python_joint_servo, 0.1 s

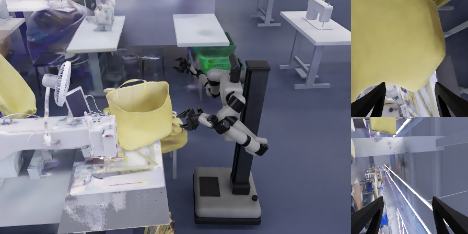R joints 4 31 66 -78 -8 -80 -40, 408 -527 513, 89 31 33, -31 -10 94, 59. L joints 49 46 100 -149 26 -22 -64, 357 278 537, 82 -39 -42, -39 17 -91, 59. Torso joints 489. Base. Camera 357 1671 1517, 1 -83 -56, -100 -2 0
right.servo_j([0.073, 0.536, 1.151, -1.364, -0.137, -1.395, -0.699])
right.gripper.move(0.059)
left.servo_j([0.853, 0.803, 1.745, -2.600, 0.462, -0.379, -1.114])
left.gripper.move(0.059)
torso.move(0.489)
base.move(0.000, 0.000, 0.000)

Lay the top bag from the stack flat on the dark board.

right.gripper.move(0.060)
left.gripper.move(0.060)
base.move(-0.001, -0.010, -0.012)
